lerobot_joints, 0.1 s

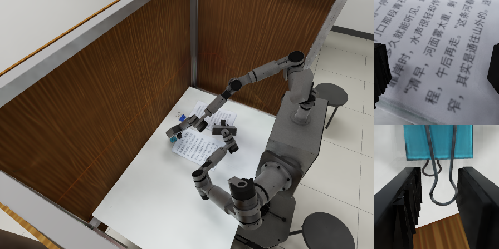R joints -8 110 139 22 89 -43 111, 553 19 34, 50 -2 -86, 38 90 20, 26. L joints 27 104 -7 -71 -11 45 -59, 291 -186 38, 30 -67 -67, -91 -41 0, 72. Camera 93 682 1207, 28 -53 -80, -89 -46 0
{"right_j1.pos": -7.7, "right_j2.pos": 110.4, "right_j3.pos": 138.7, "right_j4.pos": 22.4, "right_j5.pos": 89.0, "right_j6.pos": -42.7, "right_j7.pos": 110.8, "right_grip.pos": 37, "left_j1.pos": 26.5, "left_j2.pos": 103.7, "left_j3.pos": -6.5, "left_j4.pos": -71.0, "left_j5.pos": -11.5, "left_j6.pos": 44.8, "left_j7.pos": -59.1, "left_grip.pos": 100}

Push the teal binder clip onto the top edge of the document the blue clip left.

{"right_j1.pos": -7.5, "right_j2.pos": 110.2, "right_j3.pos": 138.5, "right_j4.pos": 23.0, "right_j5.pos": 89.0, "right_j6.pos": -42.6, "right_j7.pos": 111.3, "right_grip.pos": 28, "left_j1.pos": 26.5, "left_j2.pos": 103.7, "left_j3.pos": -6.5, "left_j4.pos": -71.0, "left_j5.pos": -11.5, "left_j6.pos": 44.8, "left_j7.pos": -59.1, "left_grip.pos": 100}
